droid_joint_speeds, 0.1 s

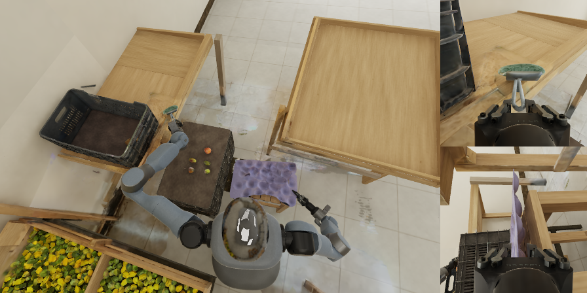R joints -66 51 0 34 89 -31 -78, 307 -343 41, 71 69 -13, -13 -5 -99, 27. L joints 135 32 -83 -86 -124 -3 -46, 705 487 399, 75 39 -53, 46 -89 0, 26. Camera -1 -1 1552, 40 12 -91, 5 -99 -11

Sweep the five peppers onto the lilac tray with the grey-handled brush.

[0.03, 0.02, -0.01, -0.06, -0.02, 0.06, -0.11, 1.00, 0.01, 0.00, 0.00, 0.01, -0.02, -0.01, 0.01, 1.00]
